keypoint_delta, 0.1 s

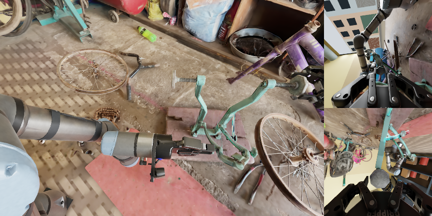R 417 345 322, -100 -1 7, -7 19 -98, 76. L 140 449 157, 100 1 -7, 0 99 11, 30. Camera 751, -1 82 57, 100 1 0

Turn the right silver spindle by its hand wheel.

R500500500500500495500499504 L500499501499478481502523518
